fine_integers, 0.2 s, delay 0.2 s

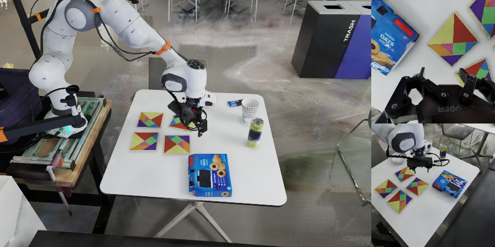R 611 -59 83, -1 0 -100, -70 71 0, 88. Camera 650 -979 920, -6 76 -65, 100 8 0
61095,-5858,8342,11945,-28983,15,8783

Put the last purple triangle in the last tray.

done
